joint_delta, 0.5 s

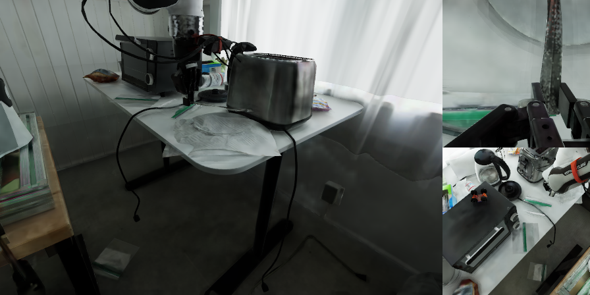R joints 1 7 -14 -145 6 153 -137, 443 -109 59, -1 2 -100, -87 -49 0, 19. Camera 119 -658 250, 56 67 -48, 78 -63 3

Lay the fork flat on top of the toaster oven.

R534329542530419306723481
